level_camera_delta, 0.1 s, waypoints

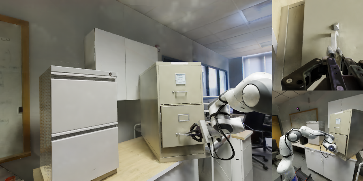R 361 314 984, -63 36 69, -6 -91 41, 13. Camera 533, 0 -2 100, 100 3 0

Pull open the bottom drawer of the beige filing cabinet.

R510500420499497500487
